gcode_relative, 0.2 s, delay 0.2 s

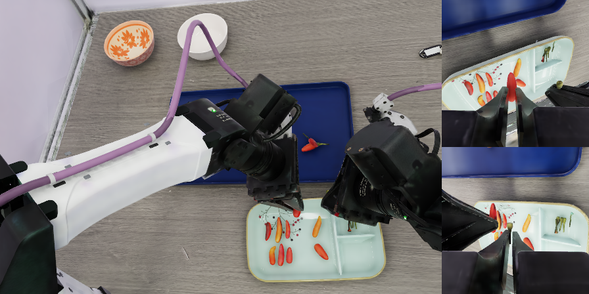R 220 -23 92, 46 45 -77, -1 -86 -51, 4. L 225 32 71, 10 -40 -91, -3 -92 39, 10. Camera 0 0 704, 44 22 -87, 10 -97 -20

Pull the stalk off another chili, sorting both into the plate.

T1 G91 G1 X-15.3 Y-5.6 Z-11.0 A-2.7 B1.1 C0.7 S0.0
T2 G91 G1 X-1.0 Y-1.3 Z-11.8 A0.1 B0.0 C0.0 S7.5
